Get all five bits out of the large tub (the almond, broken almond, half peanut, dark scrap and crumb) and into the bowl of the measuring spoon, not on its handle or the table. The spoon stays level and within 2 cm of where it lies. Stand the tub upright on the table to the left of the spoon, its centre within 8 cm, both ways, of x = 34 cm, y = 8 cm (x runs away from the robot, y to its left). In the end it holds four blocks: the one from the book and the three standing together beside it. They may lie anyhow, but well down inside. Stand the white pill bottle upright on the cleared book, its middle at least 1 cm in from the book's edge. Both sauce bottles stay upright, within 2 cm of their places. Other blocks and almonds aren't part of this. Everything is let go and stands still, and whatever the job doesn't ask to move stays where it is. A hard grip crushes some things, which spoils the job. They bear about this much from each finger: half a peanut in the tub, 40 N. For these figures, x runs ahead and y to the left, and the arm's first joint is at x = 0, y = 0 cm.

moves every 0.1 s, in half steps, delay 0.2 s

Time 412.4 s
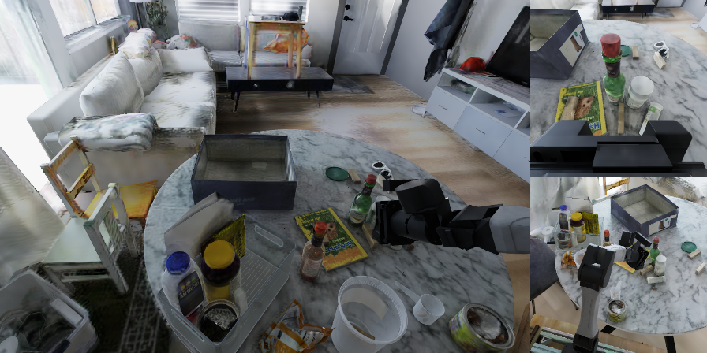C538 R580629359492566575599500511030

R500496504
R498496501
R497496502
R497496502
R496498500
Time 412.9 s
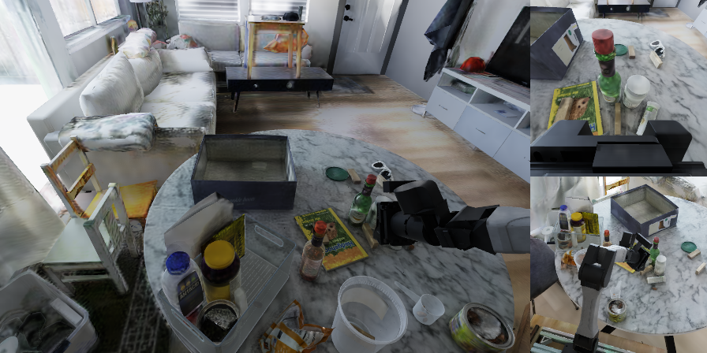C538 R582630360494566575600499508030

R497496502
R497498502
R497498502
R497498502
R498498501
R498514504
R498528508497498499500
R500530507
R501532506
R499522505497498502500
R494518506
R493518504
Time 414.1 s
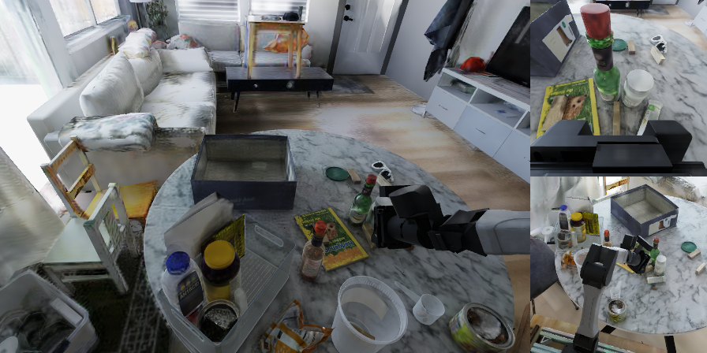C538 R582635361496567574600498507030

R492520502
R492520502
R492520502497496502500
R493518500497496502500
R495514499497496502500
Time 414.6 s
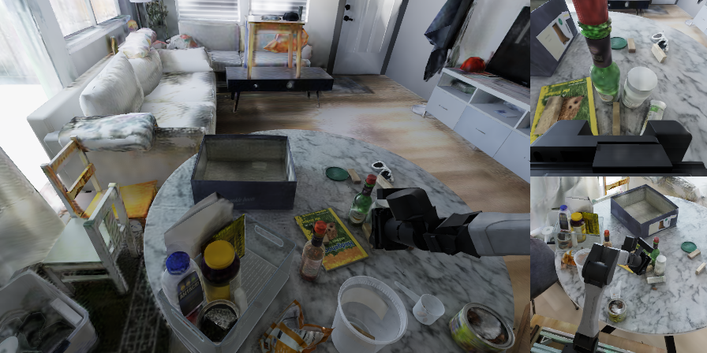C538 R582638362496567574600498507030

R493506500498496504500
R493500500498496504500
R492500498498496504500
R492502498498496504500
R492500498498496504500
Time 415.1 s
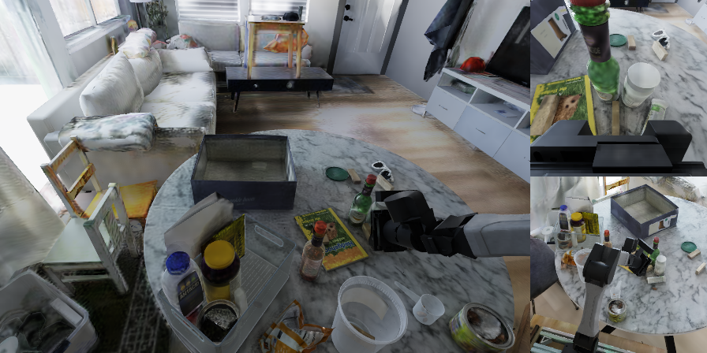C538 R582640362497567574600498506030

R492500498
R495500499
hold
hold
hold
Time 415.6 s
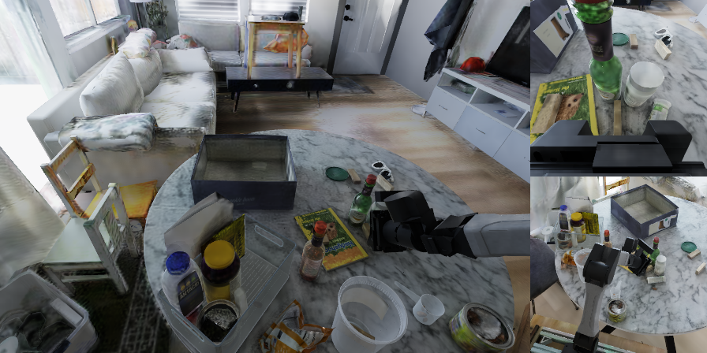C538 R581641362495568573600499508030

hold
R501498502500500500477
R501498502500500500477
R500498500500500500488
hold
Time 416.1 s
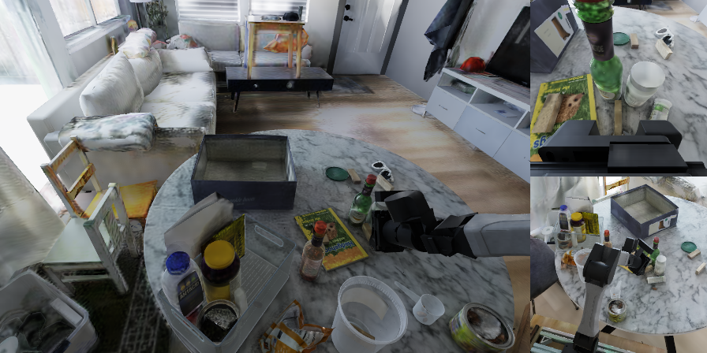C538 R581641362494568573600500508015

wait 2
R501472495504500502504
R504444491509500507500
R491406477501490502500
R481368465496480498500
R470352439489470493500
R463352419485464490500
R463378384477458486500
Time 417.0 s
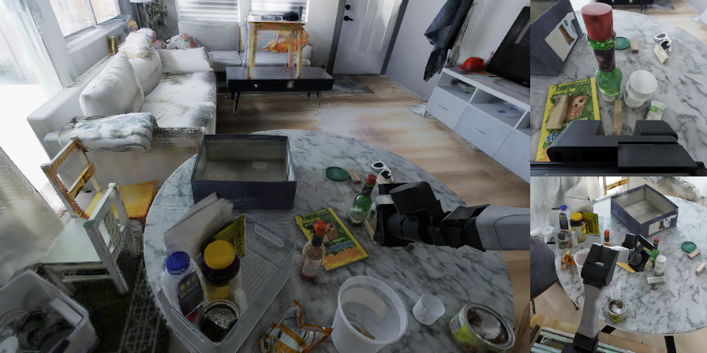C538 R581631361492569572599500511012

R472406363469456479500
R485434362468460477500
R495446370471464478500
R501450381476468479500
R500446388478470483500
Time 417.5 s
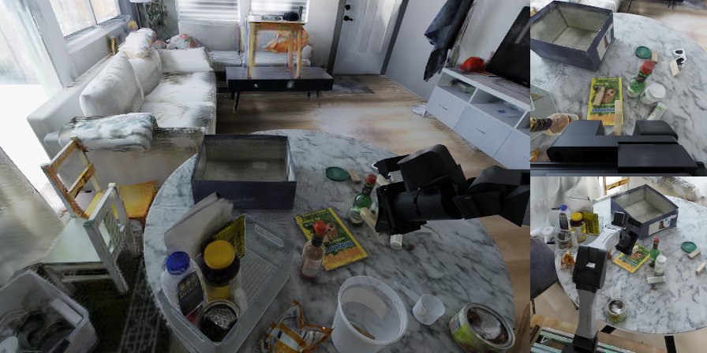C538 R570610346480576562594498533012

R497438390482470485500
R496434393483472487500
R498434392484470489500
R498436392484470489500
R501440392483472487500
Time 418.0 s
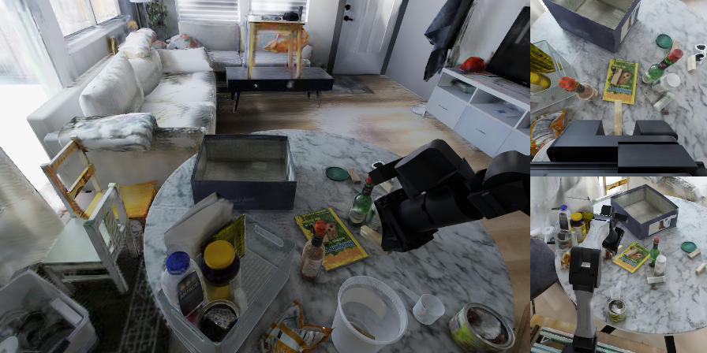C538 R566604331478584549588495547012

R498442392483472487500
R498450399483472487500
R501468408482476485500
R507484421483480482500
R504506437483482480500
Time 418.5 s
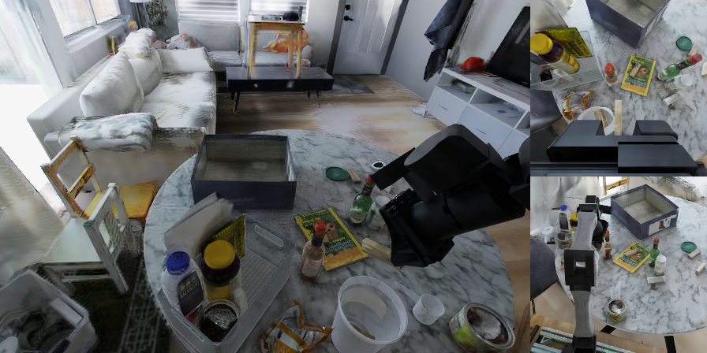C538 R560591313472588538578498563012

R500518449484482481500
R499520459485482483500
R498516466487484487500
R498510469491486489500
R496508470492486491500
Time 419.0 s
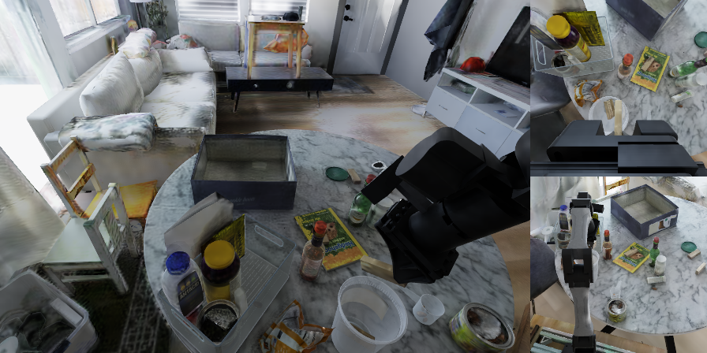C538 R558591306475592529572498569012

R496508470492486491500
R494508471492486491500
R499508475494488490500
R504506479495490491500
R509504480496492493500
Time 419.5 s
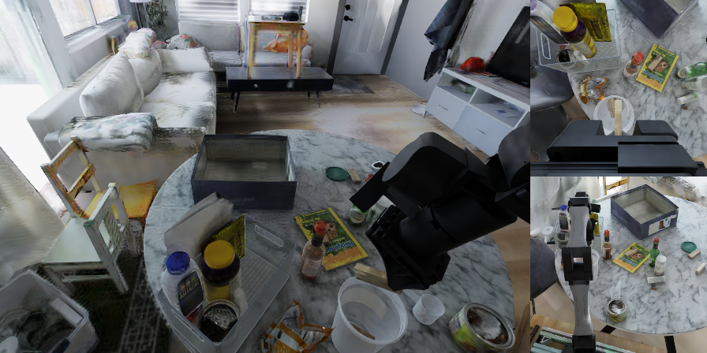C538 R555592303475594524569499573012

R510504482496492493500
R509504483497494495500
R510504485499494494500
R508502486499494494500
R507502489498496497500
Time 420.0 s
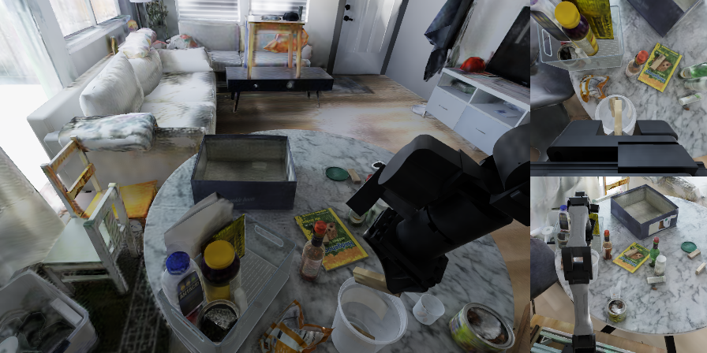C538 R554592302476594523567499574012

R506502494
R504502500
R504502500
R504500500
hold
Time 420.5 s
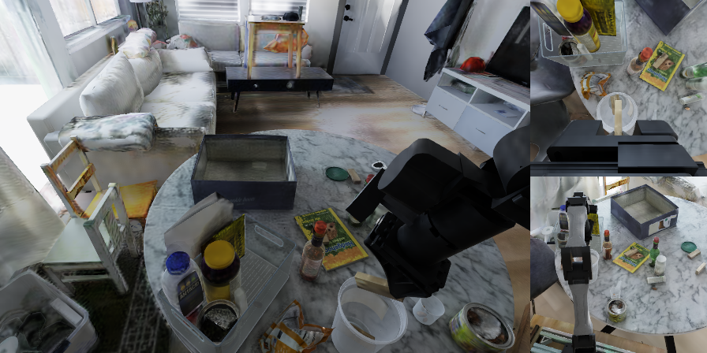C538 R555593301477595521565499576012

R501494502
R501494502
R501494502
R498492501
R498492501
R498492501
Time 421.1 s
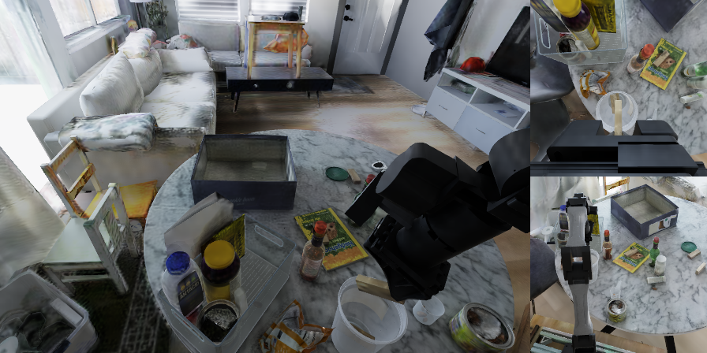C538 R556594300478595520565499576012

R497506502502500499500
R498522504501500495500
R499546505500500488500
R498564508498502485500
R493578511499502482500
R488588512499502479500
R487576513501502483500
R488582514500502481500
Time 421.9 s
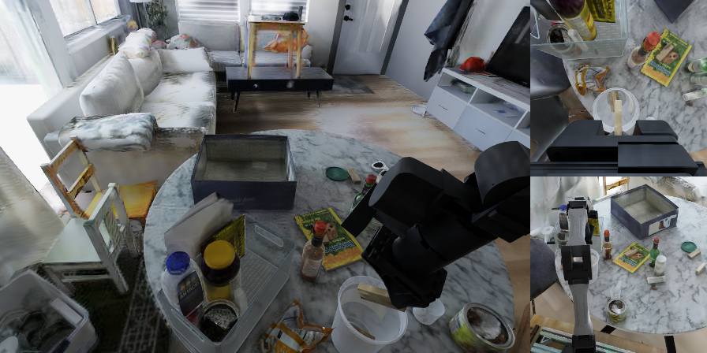C538 R557598299483597518565497576012

R490576515503502482500
R490574515504502484500
R492564514505502485500
R494560513504502488500
R492556514505502490500
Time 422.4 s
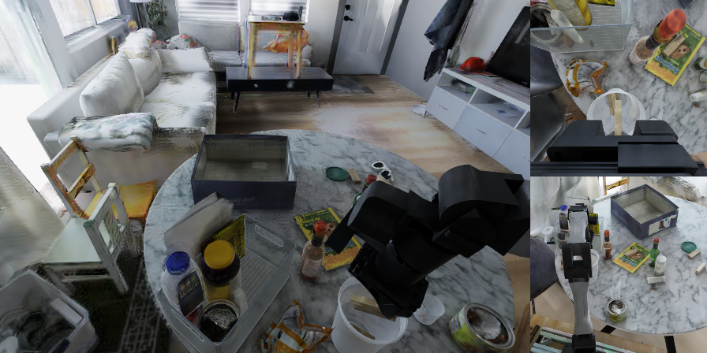C538 R557608299489598515564495576012

R494556513505502490500
R492554514507502491500
R492554514505502492500
R492554514505502492500
R494550513505502492500
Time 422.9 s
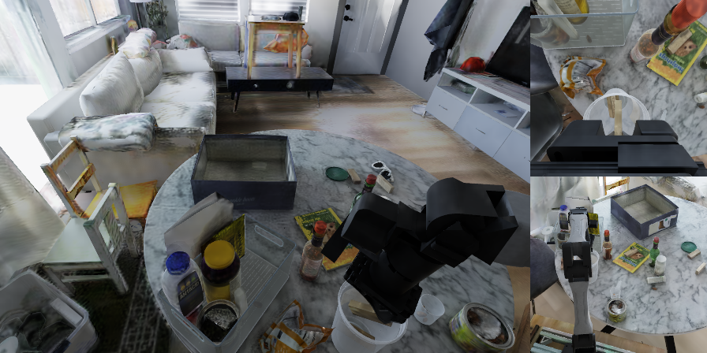C538 R557612299491598515564494576012

R494544513505502492500
R494538513505502492500
R494534513505502492500
R496534512505502492500
R496534512505502492500
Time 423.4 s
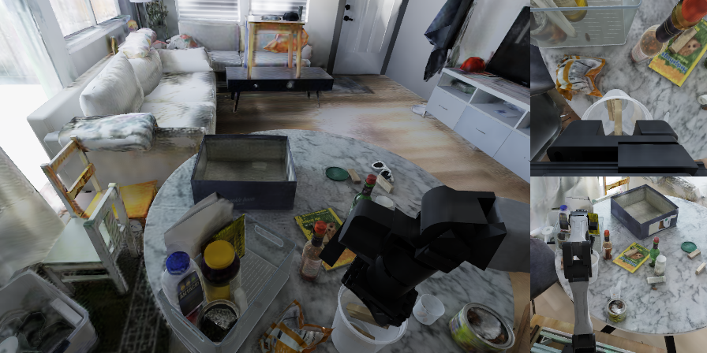C538 R556615300491598515564494576012

R497534511505502492500
R499532510505502492500
R501524506503502493500
R499512503
hold
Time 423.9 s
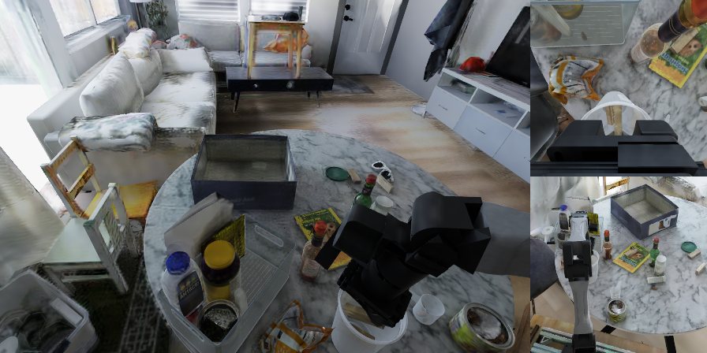C538 R556619301493598517564492576012

R497496499
R499496498
R500496500
hold
hold
